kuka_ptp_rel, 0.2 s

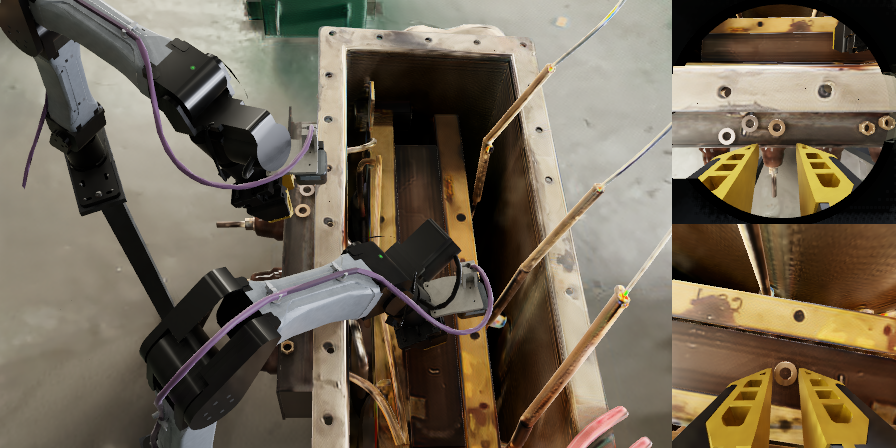R joints 16 105 69 -31 12 26, 410 -227 743, 44 -10 -89, -21 -98 0, 21. L joints -56 101 91 -57 -15 -30, 269 -10 858, 43 -17 -89, -38 -93 -1, 35. Camera 127 -543 1702, 19 47 -86, 93 -38 0

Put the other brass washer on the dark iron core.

R: PTP_REL {A1 -0.29, A2 0.35, A3 -0.13, A4 0.55, A5 -0.11, A6 -0.27}
R: GRIP(0.0)
L: PTP_REL {A1 0.31, A2 0.60, A3 -0.27, A4 0.96, A5 0.15, A6 0.30}
L: GRIP(28.0)
